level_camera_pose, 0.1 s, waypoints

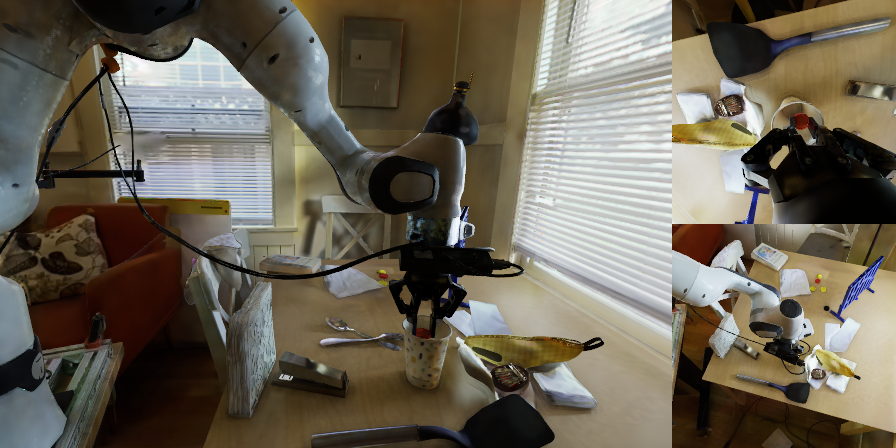R 166 321 550, 0 100 0, -99 -1 11, 29. Camera 428, 0 22 98, 100 -2 0
R542580387500600500401499511029

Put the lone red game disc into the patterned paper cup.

R543584388500600500401500512000
